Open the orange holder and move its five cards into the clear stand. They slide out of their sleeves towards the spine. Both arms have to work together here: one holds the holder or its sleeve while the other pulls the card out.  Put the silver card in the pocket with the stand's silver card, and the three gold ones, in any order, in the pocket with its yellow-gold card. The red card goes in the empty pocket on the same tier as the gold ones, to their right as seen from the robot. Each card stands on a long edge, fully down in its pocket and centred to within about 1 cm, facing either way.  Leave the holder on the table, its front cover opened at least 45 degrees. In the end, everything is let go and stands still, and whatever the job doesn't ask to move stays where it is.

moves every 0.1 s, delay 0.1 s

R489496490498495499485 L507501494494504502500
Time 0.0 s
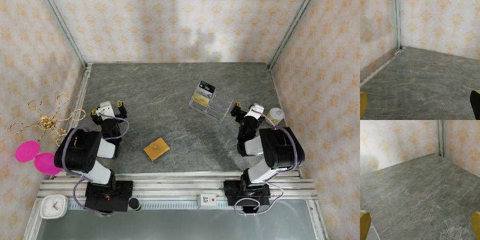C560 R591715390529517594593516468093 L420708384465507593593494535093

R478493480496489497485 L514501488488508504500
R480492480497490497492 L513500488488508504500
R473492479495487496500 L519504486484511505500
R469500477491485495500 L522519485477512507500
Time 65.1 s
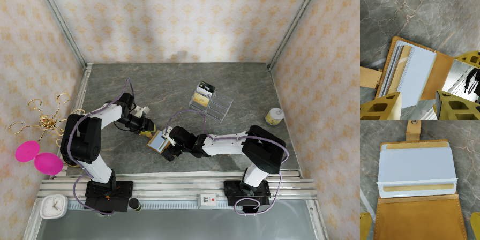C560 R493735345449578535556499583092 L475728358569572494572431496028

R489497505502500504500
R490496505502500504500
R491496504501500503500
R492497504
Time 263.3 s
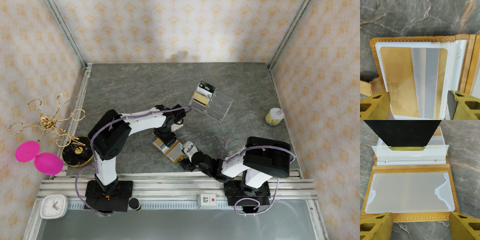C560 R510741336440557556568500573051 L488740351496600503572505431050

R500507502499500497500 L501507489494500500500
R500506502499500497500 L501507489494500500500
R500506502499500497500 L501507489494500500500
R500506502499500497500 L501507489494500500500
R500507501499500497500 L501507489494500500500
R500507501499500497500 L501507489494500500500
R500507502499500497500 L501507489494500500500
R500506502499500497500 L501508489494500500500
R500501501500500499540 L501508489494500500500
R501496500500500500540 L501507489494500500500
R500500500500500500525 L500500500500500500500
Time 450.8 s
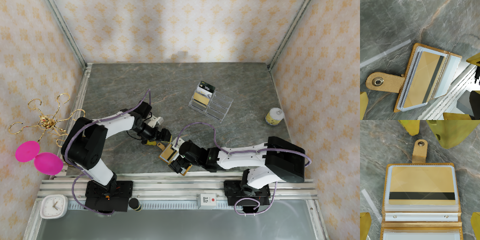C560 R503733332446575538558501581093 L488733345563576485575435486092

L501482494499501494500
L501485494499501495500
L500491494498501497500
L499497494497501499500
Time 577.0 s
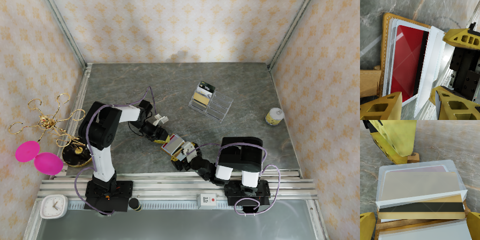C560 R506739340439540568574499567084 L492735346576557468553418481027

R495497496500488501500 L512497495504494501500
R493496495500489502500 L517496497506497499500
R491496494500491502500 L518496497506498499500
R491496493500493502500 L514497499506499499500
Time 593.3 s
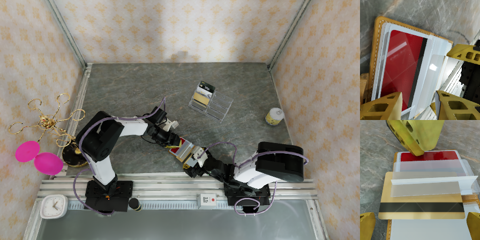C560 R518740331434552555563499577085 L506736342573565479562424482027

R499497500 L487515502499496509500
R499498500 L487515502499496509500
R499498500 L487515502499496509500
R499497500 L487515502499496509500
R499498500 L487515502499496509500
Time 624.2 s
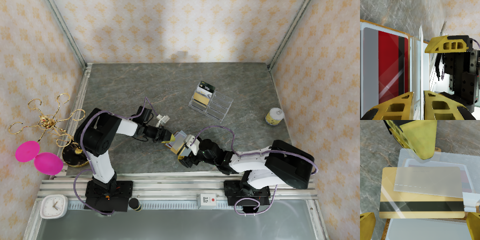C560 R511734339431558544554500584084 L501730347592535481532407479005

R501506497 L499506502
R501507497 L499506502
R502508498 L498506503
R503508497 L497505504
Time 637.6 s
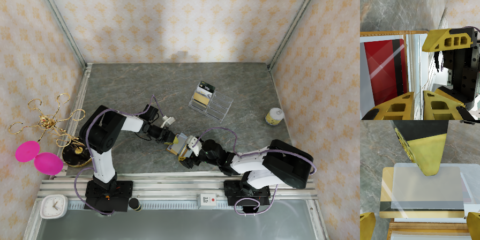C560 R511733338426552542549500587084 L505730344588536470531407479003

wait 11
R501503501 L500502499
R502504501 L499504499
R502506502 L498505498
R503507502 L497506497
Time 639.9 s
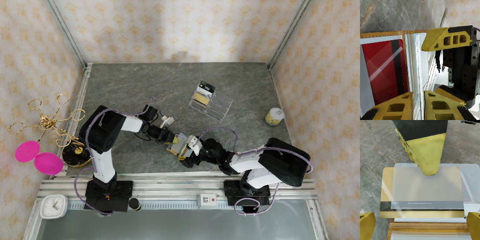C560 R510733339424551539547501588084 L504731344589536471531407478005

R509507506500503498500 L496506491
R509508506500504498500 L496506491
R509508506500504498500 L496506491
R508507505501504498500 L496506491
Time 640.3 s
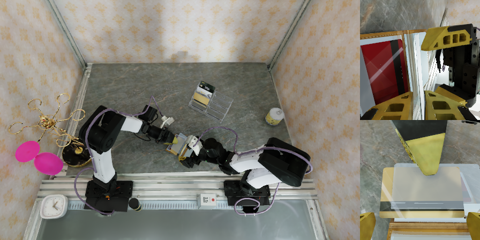C560 R510733339423551539546502589084 L504731344589536471530408477006

R508507505500504498500 L496506491
R508507505500504497500 L496506491
R508507505500504497500 L496506491
R508507505500504497500 L496506491
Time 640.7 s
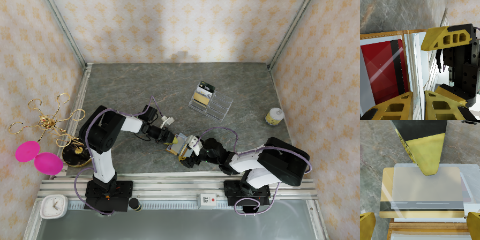C560 R510733339423551539546502589084 L504731344589537471530408476006

R508507505500504497500 L496506491497500501500
R508507505500504497500 L496506491497500501500
R508507506500504497500 L496506491497500501500
R508507506500505497500 L496506492496500501500
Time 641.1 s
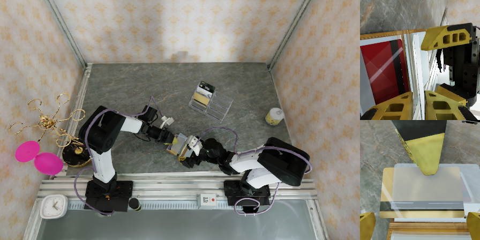C560 R510733338423551538545502589084 L504731344589536472530408475006

R508507506500505498500 L496505492496500501500
R508507506500505498500 L496505492496500501500
R508507506500505498500 L497505492496500501500
R509506506500505497500 L497505492496501501500
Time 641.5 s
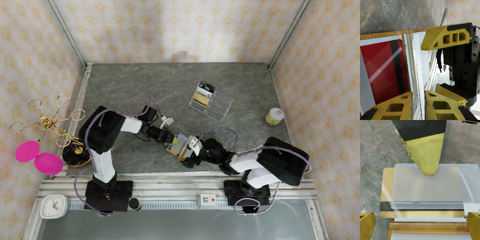C560 R510734338423551538545502589084 L504731344589536472530408475006

R509506506500505497500 L497505492496501501500
R509506506500505497500 L497505492496501501500
R509506506500505497500 L497505492496501501500
R509506506500505497500 L497505492496501501500
R509507506500505497500 L497505492496501501500
R510507507499508498500 L496505491496500501500
R511507507498510498500 L496505490495500501500
R512507508498511498500 L495505489495501501500
R512507509497511498500 L495505489495501502500
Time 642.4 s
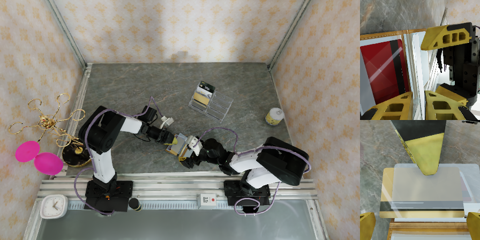C560 R510734338423550538545502589084 L504731344589536472530408474006

R512507511498509498500 L495505489495500502500
R512506512500506497500 L495505488495500502500
R511506512500503497500 L494505488495500502500
R511506513502501496500 L495505488495501502500
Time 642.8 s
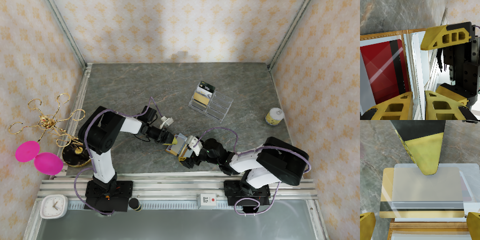C560 R510734338422550537544502590084 L504731344589537472530408474006

R511507512501503496500 L494506487494501502500
R510507511501506496500 L494507487493501502509
R510508510499510496500 L494507486493501502500
R511508509498513497500 L494506486493501502500
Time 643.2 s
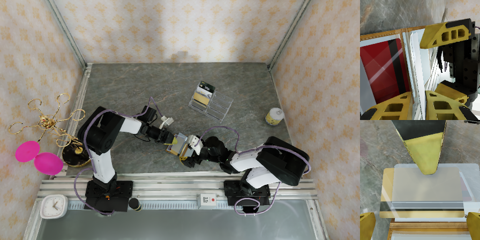C560 R510733339420550535541502591084 L504731344589537473529408473007

R511508509498513497500 L494506486493501502500
R512508510498513497500 L495506487493500502500
R512507511499512497500 L495505488493500502500
R512507512499512497500 L495505488493500502500
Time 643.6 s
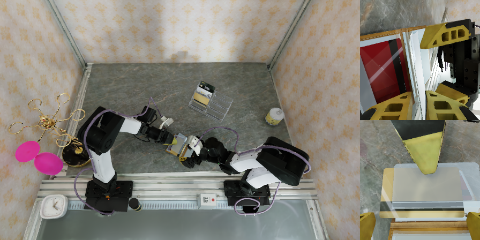C560 R510734338421550536542503591084 L503731343589537473529408473007

R512507512499512497500 L496505489493500502500
R513507512499512497500 L496505489493500502500
R513507512499512497500 L496505488493500502500
R512507512499512497500 L496505488493500502500
R513507512499512497500 L496505488493500502500
R513507513499512497500 L496505489493500502500
R513507513500512496500 L496505489493500502500
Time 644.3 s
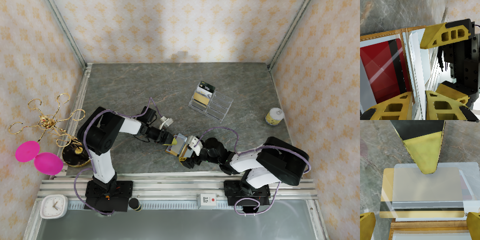C560 R510734338421550535543503590084 L503731343589537473529409472007

R513507513500512496500 L496505489493500502500
R513507513500512496500 L496505489493501502500
R513507513500512496500 L496505489493501502500
R510506510500509497500 L497504491494500502500
R508505508500507498500 L498503493495500501500
R507504507500506498500 L498502494496500501500
R505503505500504499500 L499501496497500501500
R503502503500502499500 L499500498499500500500
R502501502500501500500 L500500499
R502501502
R502501502
R502501502
R502501502
R502501502
R502501502
R501501501
R501501501
R501501501
R502501502
R501501501
R501501501
R501501501
R501501501 L500500499500500500505
R501501502
R501501501
R501501501
R501501501
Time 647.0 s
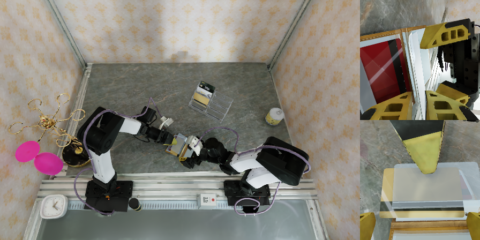C560 R510733338421550536543503590084 L503731343589537473529409472007

R501501501
R501501501
R501501501
R501501501
R501501501
R501501501
R501501501
R501501501
R501501501
R501501501
R501501501
R501501501
R501501501
R501501501
R501501501
R501501501500500499514 L500501499496499501500
R501501501500500499509 L500500499492498501500
R500500500500500500506 L500500499490496502500
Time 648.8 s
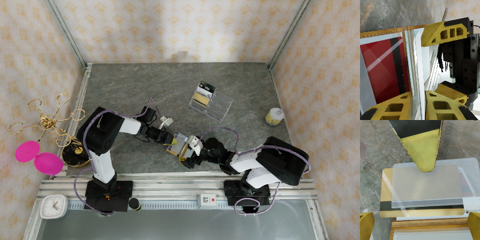C560 R513735341425552541549501587092 L503732343589537473530408474005

R490495491500493503500 L502498502489496501505
R487493489499491504500 L503496504490496501500
R487492489500491504500 L504495506493497500500
R487492490500492504500 L504495507495498499500
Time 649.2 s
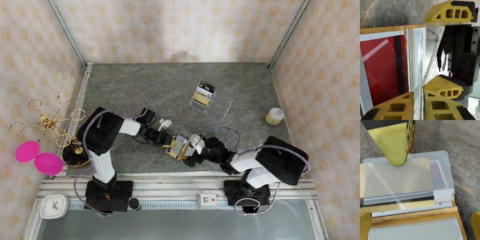C560 R514736342427553543551501586092 L502732342589537472534407483004

R487492492500493503500 L503495507497499498500
R487493496501494502500 L501495508498499498500
R487493501501496501500 L499495509
R485494504 L497496509
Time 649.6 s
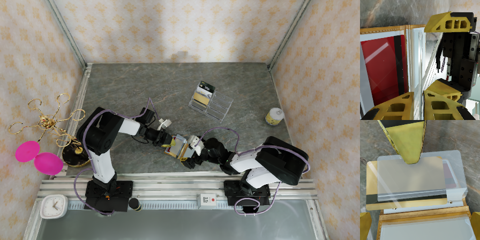C560 R512736339424553539547503588092 L501732342589537473535407486004

R485495505501498499500 L496496509
R488497504 L498496509
R489497505 L499495510500502497500
R490499506501499497500 L499496510500502497500
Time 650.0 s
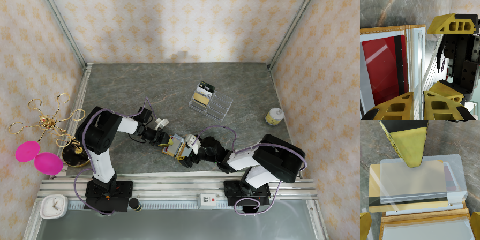C560 R509735340424553537546503589092 L499732343589537474535407487004

R490501506501500497500 L498497510500502497500
R491499505501500497500 L499499508
R495499504 L502501506
R497499504 L504501505498501498500
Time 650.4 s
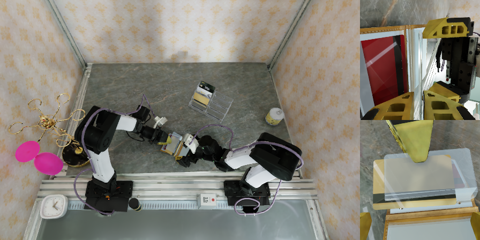C560 R507736340424554536544503590092 L497731345589537474534407485004

R498498505 L505502505497501499500
R498498505 L505501505497501499500
R498498505 L505501505497501499500
R498497504 L504501504
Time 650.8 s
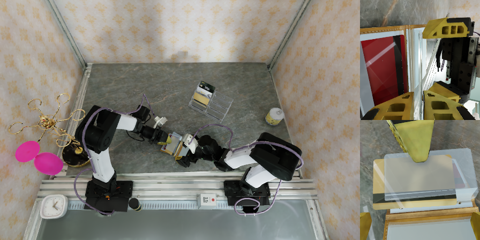C560 R506736341424555536545503589092 L497731345589537474534407485004

R499498503 L503500502
L502500501
hold
hold
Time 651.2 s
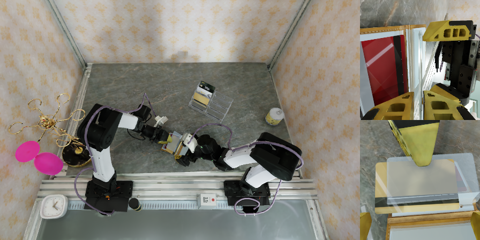C560 R506735341425555537545502589092 L498732346589535473533407486004

hold
hold
R498499500501498501500
R497499500
R496499499501497501500
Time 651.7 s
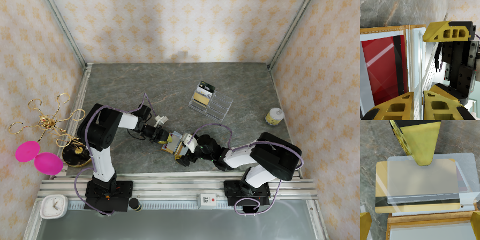C560 R506735341425556537545501589092 L498732346590535473533406487004

R495499500500497501500
R495499500500497501500
R494499501500497501500
R494499502500497501500
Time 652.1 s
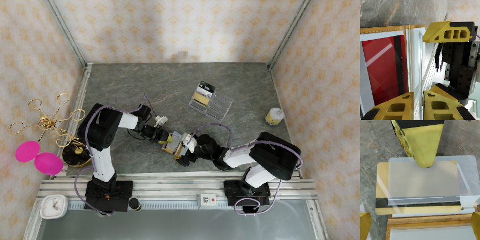C560 R506735342425555536543500590092 L498732346589535473533406487004

R495501501
R497501500
R498501499
hold
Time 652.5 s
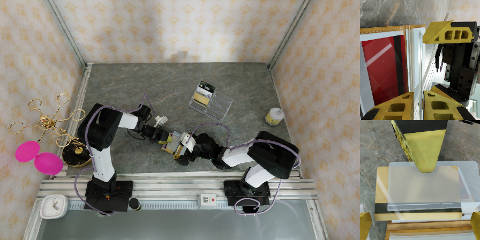C560 R504735342425556536542499591092 L498732346589536473533407487004

R498500499
R498500499
R498500499
R497499499
R498497500
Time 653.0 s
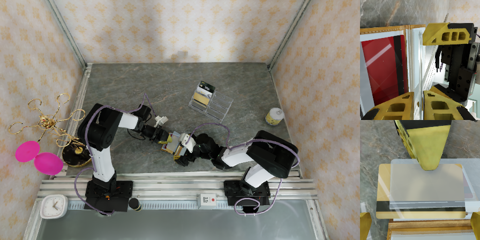C560 R504736341425556534541500591092 L498732346589536473533407487004

R499496502
R499496502
R499496502
R499496502
R499496502
R500496503501501501486
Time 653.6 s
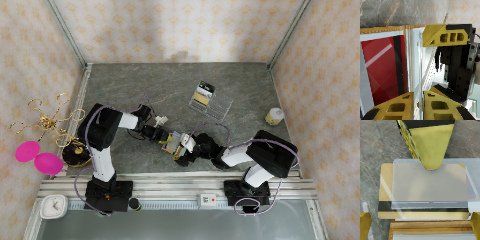C560 R504736341424556533540501592092 L498732346589535473533407487004

R500496504501501501486
R499496503501500501492
R499496503501500501495
R499496503501500501495
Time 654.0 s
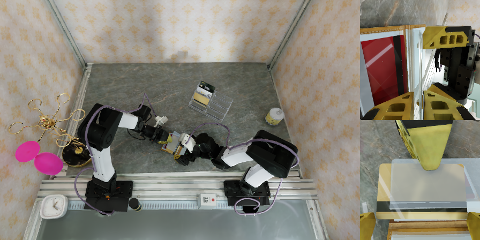C560 R504736341424556533540501592084 L498732346589535472533406487004

R499496503501500501495
R499496502501500501505
R499497502
R499497502
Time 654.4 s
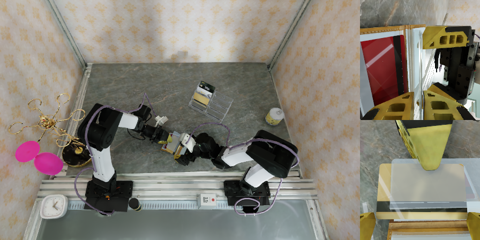C560 R504736341424556533540501592084 L498732346589535473533406487004

R499497502
R499497502
R499497502
R499497502
R499497501
R499497501
R499497501
R499497501
R499497501
R499497501
R501500500500501500500 L499500500
R502503499499501499500
R502503499
R504505498498501498500 L499499500
R505508497498500497500
R505508497498500497500
R507511496497501496500 L499499501
R509513495497501495500 L498499501
R509514495496501495500
R509514495496500495500
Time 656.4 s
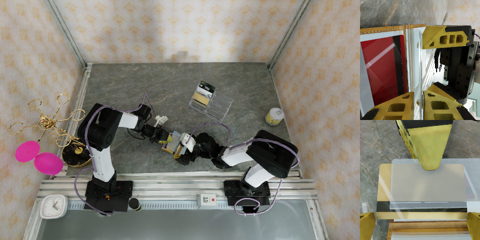C560 R504736342424556533540500592084 L498731347589535472533406487004

R509515494496500495500
R509515495496501495500
R509515495496501495500
R509515495496501495500
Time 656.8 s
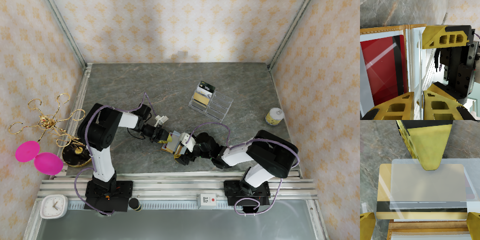C560 R504736342424556533540500592084 L498731347589535472533406486004

R509515495496501495500
R509515495496501495500
R509515494496500495500
R509514494496500495500
R509514495496500495500
R509514495497500495500
R508514495497500495500
R508514495497501495500
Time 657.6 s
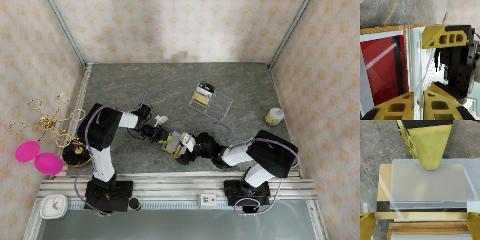C560 R504736341423556532539501592084 L497731346589535472533406487004

R508513495497501495500
R508513495497501495500
R508513495497501495500
R507512496497501496500
R507512496497501496500
R507512496497501496500
R507511496497501496500
R507511496497501496500
R507511496497501496500
R507511496497501496500
R507511496498501496500
R507511496498501496500
R507511496497501496500
R507511496498501496500
R507511496497501496500 L499499502500500499490
R507511496497501496500 L497497503
R507511496497501496500 L495496504
R507511496497501496500 L494495505
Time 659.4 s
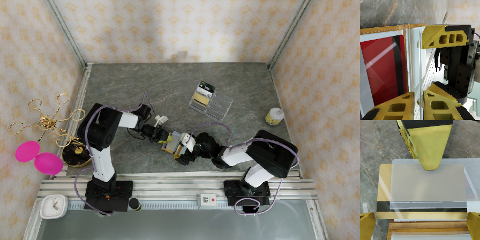C560 R504736342423555532539501592084 L497731346589535472533406486003

R508512495497501495500 L493495505
R509514495497501494500 L492495506
R510516494496501494500 L492495506
R511517493496501493500 L491495506
